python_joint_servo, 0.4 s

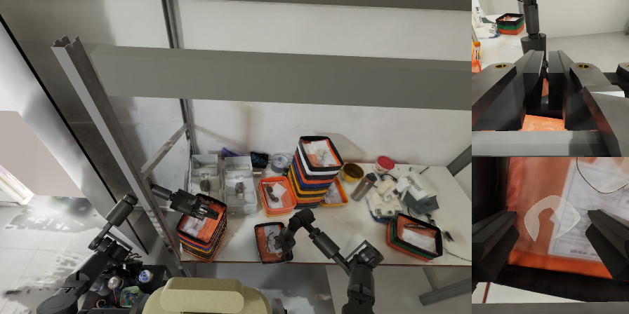R joints -45 60 34 -79 53 89 -76, 410 -321 37, -2 2 -100, 92 39 -1, 57. L joints -135 -83 126 -72 -98 78 68, 447 27 358, -23 -92 -31, -97 24 1, 4. Camera -56 -48 1344, 66 -1 -75, 3 -100 3
right.servo_j([-0.784, 1.046, 0.600, -1.374, 0.930, 1.556, -1.323])
right.gripper.move(0.057)
left.servo_j([-2.359, -1.445, 2.203, -1.250, -1.709, 1.367, 1.193])
left.gripper.move(0.004)

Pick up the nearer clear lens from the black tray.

right.servo_j([-0.805, 1.057, 0.595, -1.340, 0.913, 1.519, -1.340])
right.gripper.move(0.060)
left.gripper.move(0.006)
